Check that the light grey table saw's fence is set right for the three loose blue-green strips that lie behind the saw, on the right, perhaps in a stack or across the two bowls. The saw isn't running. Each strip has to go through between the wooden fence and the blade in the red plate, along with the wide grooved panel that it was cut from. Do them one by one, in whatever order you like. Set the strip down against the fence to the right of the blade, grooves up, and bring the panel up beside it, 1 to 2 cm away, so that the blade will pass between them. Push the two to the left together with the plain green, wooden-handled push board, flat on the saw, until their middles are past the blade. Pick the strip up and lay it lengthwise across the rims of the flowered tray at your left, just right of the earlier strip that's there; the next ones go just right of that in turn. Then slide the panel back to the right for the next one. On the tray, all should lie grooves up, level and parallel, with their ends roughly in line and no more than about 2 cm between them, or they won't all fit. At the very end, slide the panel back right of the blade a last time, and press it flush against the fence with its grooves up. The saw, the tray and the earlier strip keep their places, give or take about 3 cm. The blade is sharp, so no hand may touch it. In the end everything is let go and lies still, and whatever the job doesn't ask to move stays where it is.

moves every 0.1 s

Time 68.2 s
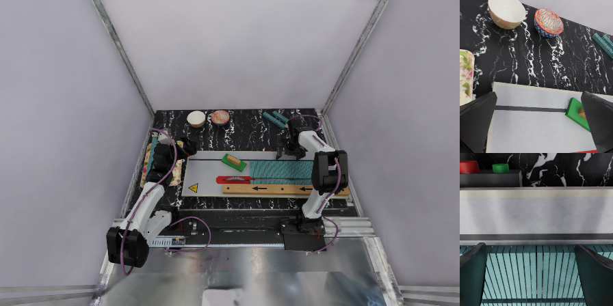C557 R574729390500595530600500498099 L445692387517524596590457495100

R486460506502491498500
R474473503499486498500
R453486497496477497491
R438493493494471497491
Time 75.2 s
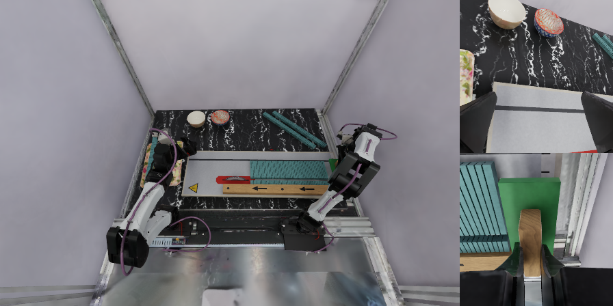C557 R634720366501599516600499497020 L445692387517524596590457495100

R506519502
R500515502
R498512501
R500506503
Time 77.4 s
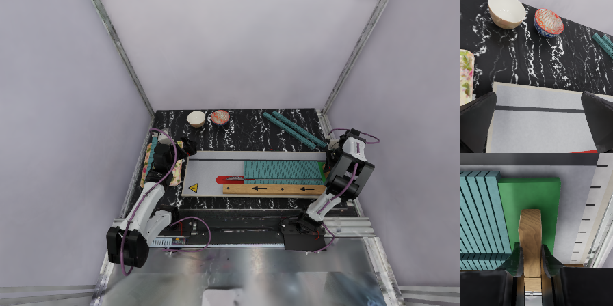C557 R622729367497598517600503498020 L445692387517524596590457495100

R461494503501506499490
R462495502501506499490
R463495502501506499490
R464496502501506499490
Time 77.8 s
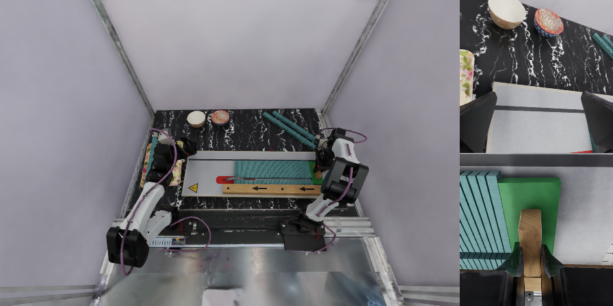C557 R608729367496598518600504499020 L445692387517524596590457495100

R464496502500507499490
R464496502500507498490
R464496502500507498490
R464496501501507498490
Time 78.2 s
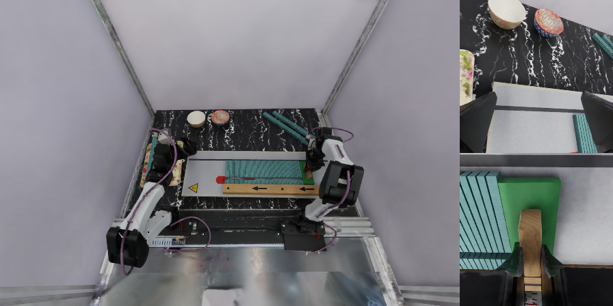C557 R595729368496598517600504498020 L445692387517524596590457495100

R465496501501507499490
R465497501501507499490
R465498503500507499490
R465499503500507498490
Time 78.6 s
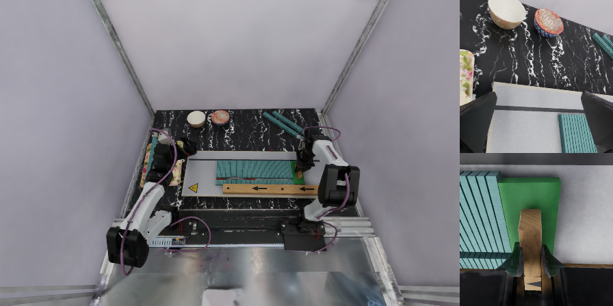C557 R584729368496599517600505498020 L445692387517524596590457495100

R465498505501506498490
R465497507501507498490
R465497506501507499490
R465497506501507499490
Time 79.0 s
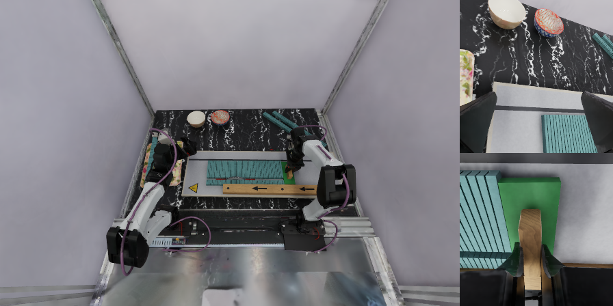C557 R572729368495599516600505498020 L445692387517524596590457495100

R465497507501507499490
R464497508501506498490
R462496509501506499490
R460496509501505500490
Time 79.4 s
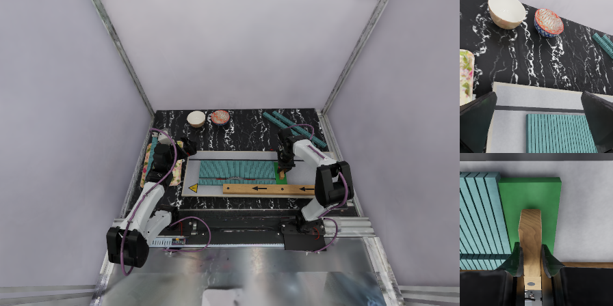C557 R561729368498599516600502498020 L445692387517524596590457495100

R459496508501506500490
R459496507501506500490
R458496507501506501490
R459496507501506501490
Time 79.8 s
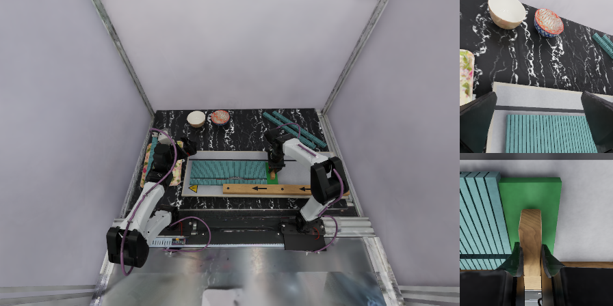C557 R550729368499599515600501498020 L445692387517524596590457495100

R459496507501505501490 L501502499499502501500
R457496508501505501490 L503503498499503503500
R461496509502503501490 L508509493497510508500
R464496509502503502490 L514516488494516512500
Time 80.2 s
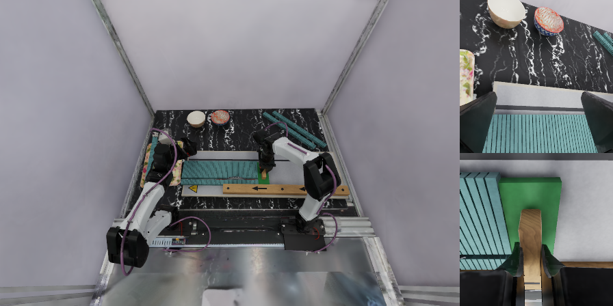C557 R539729368499599515600501499020 L446693387519525595591459493100

R479494506502502502490 L521525479491527520491
R491493504502501501490 L527530472489535526491
R504491502501499500490 L530532467489541530485
R512490501501498498490 L531531464489544532491
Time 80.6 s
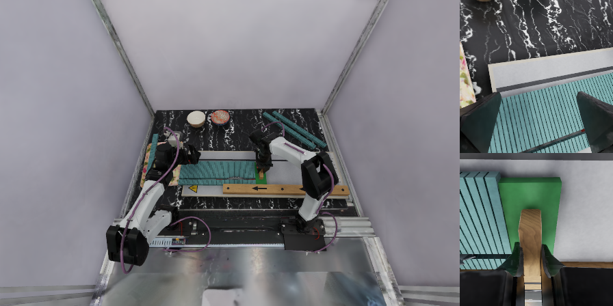C557 R537729368499599515600501500020 L452702381536541584593477471087

R530485501501496498490 L531531463489546533486
R546480500501494497490 L530531462489547533491
R569481502503494498490 L527530463488546533485
R583486502504494498490 L524530464488544534491
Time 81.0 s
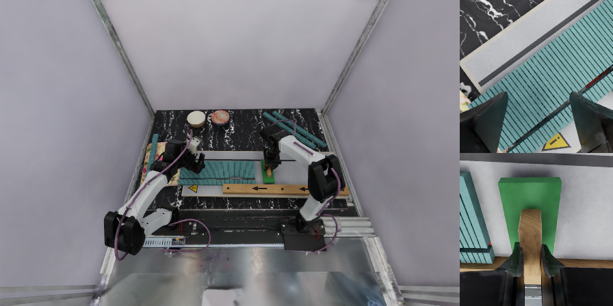C557 R550726369497599516600502502020 L461710372551563558576498435071

R592493497503493498490 L524529464488544533486
R594496495502492497490 L523529463488544533491
R593497496501491497490 L520529464488543533485
R592497498500491498490 L519528465488543533491
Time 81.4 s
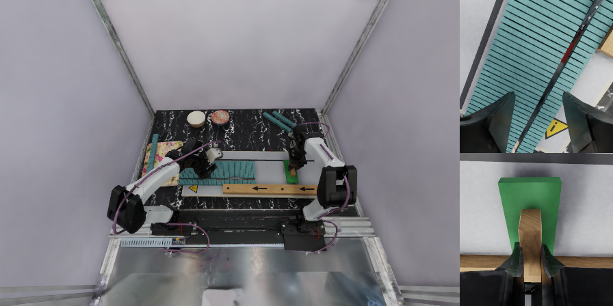C557 R580725369499599517600501501020 L472719363548584526540506408054

R592498496500491498490 L518525469489540531487
R592498493499492499490 L517522471490536528492
R591497495499493499490 L514516478492526520492
R592494500501494499490 L512510483494518513500
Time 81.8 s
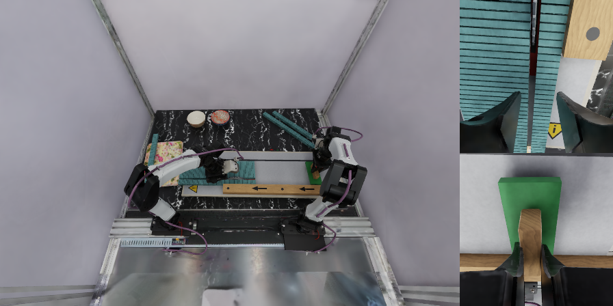C557 R609726366498599515600502500020 L481726356532595504504502400043

R585495504503496497490 L503504490496509508500
R577499505503497497490 L498499493498505505500
R552502501502499498490 L495498495498502504500
R534503500501501499490 L495498494498502503500
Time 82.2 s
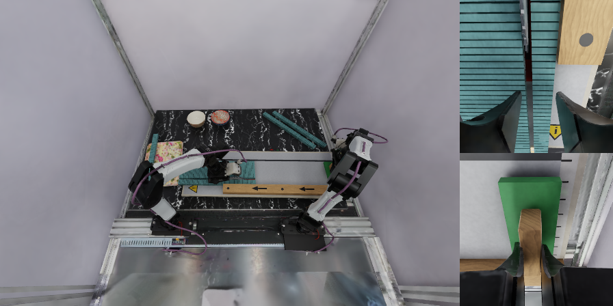C557 R630728366499599516600501498020 L482727356529596502500502400042

R517499501 L495498494498502503500
R510495504 L496498494498502503500
R507494506 L496498495498502503500
R507494506 L497499497
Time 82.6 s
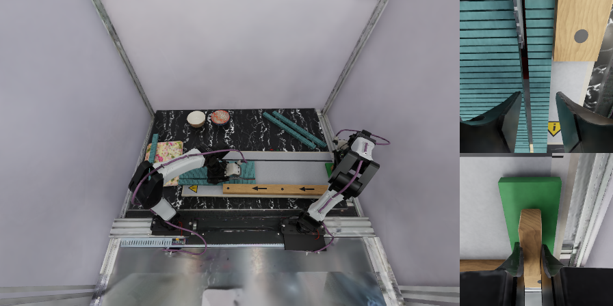C557 R632729365499599515600501498020 L481726355528596500499501400042

R507494505 L498500498
R507494505 L498502499
R507494504
R504496502
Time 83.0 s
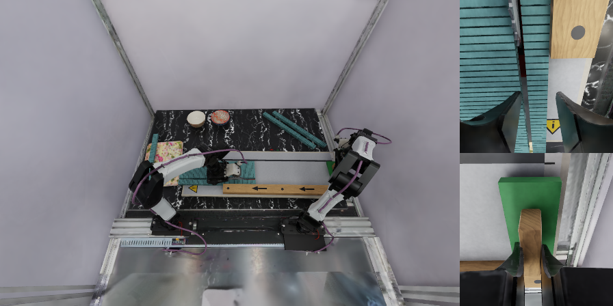C557 R633727367500598517600500498020 L481726354526596499498499400042

hold
R499501498
R499501498
R499501499
hold
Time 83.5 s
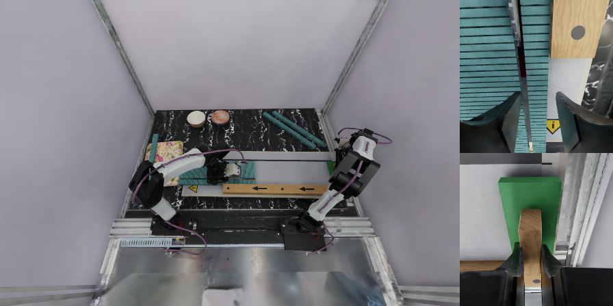C557 R634727366500599517600500498020 L481726354526596499498499400042

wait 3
L503505500501499498500
L506510500502498497500
L504513498501498498500
L501514494500499500500
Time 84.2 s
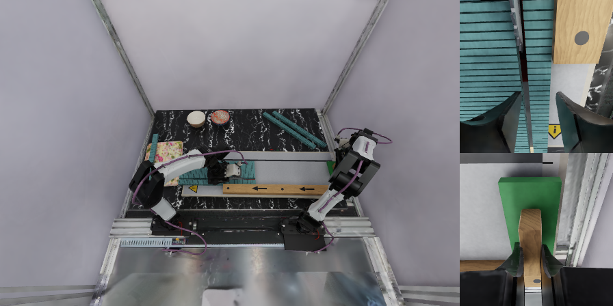C557 R634728366500599517600500498020 L482728354528596500498501400042

L500509495
L500507496
L499505497
L499505496
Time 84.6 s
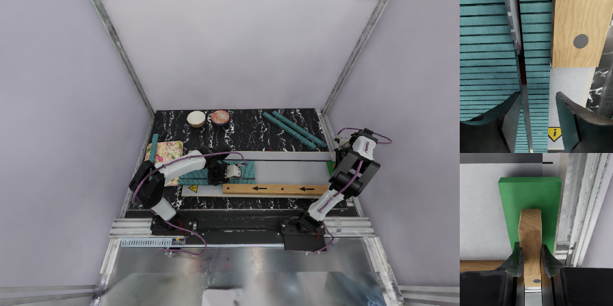C557 R634728366500599517600500498020 L482729354528596500497501400042

L498505496
L498505496
L498504496
L500502498
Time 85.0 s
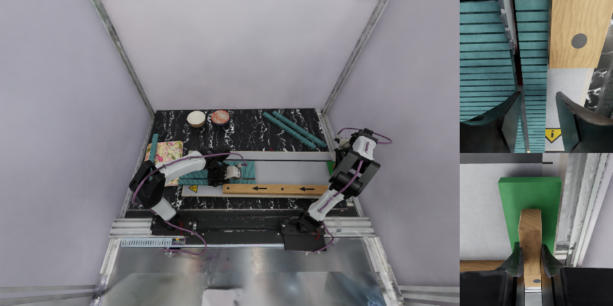C557 R634727366500599517600500498020 L481730353527596500498500400042

hold
hold
hold
hold
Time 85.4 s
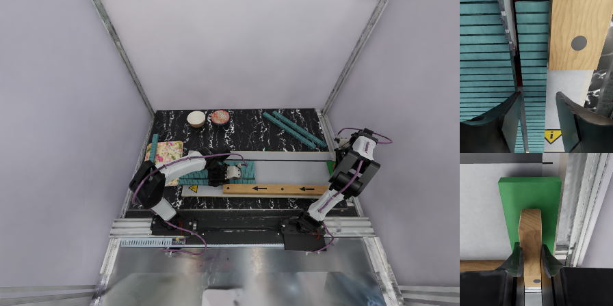C557 R634727366500599517600500498020 L482730353527596500499500400042

hold
L500502501
L501505501501500499500
L501508501
L501510501
L501508501
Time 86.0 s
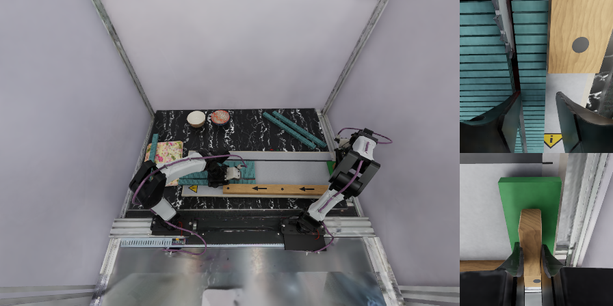C557 R634727366500599517600500498020 L481732353528596500499501400042

L500507500500500500500
L500505500
L500503500
L501502501
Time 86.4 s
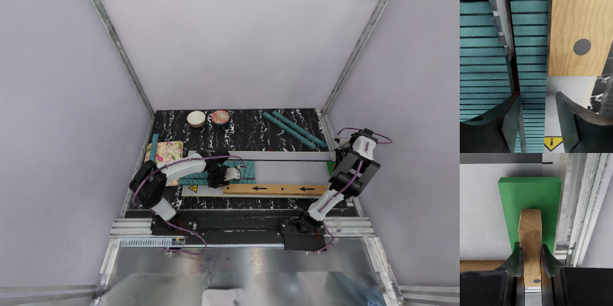C557 R634727366500599517600500498020 L481733353528596501499501400042

hold
hold
hold
hold
hold
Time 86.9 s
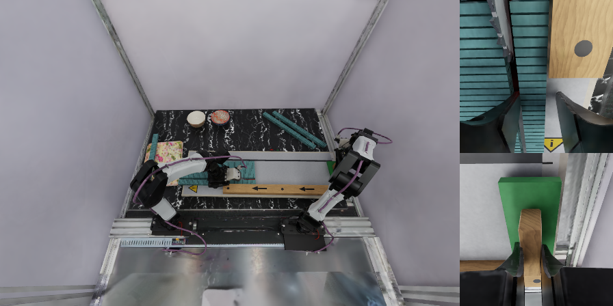C557 R634727366500599517600500498020 L481734353527596500499500400042

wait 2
L499492500
L498485499
L499484500
L501484501
L501487502
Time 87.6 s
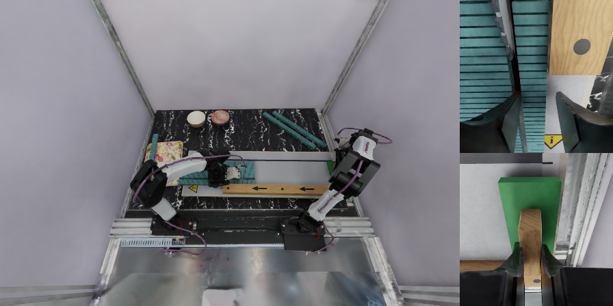C557 R634727366500599517600500498020 L482732353527596500499500400042

L500490500
L499491500
L499491500
L499491500
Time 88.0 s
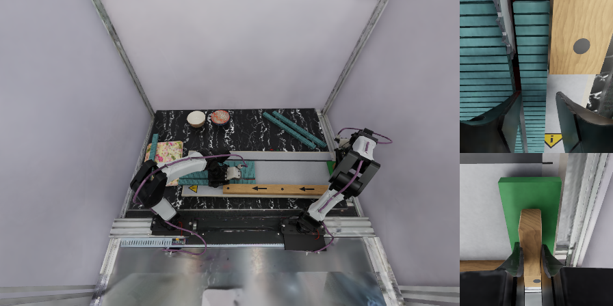C557 R634727366500599517600500498020 L482732353527596500499500400042

L499492500
L500492500
L499494500
L499495500
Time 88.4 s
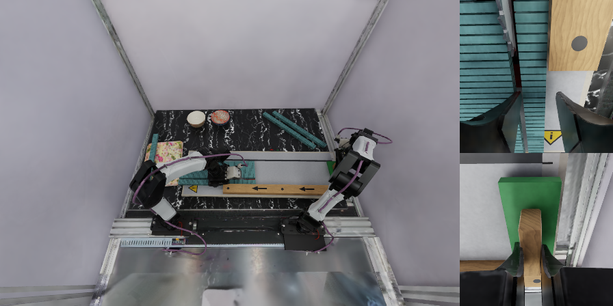C557 R634727366500599517600500498020 L481730353527596500499500400042

L500497500
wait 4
L501504502
L502508502
L502511502
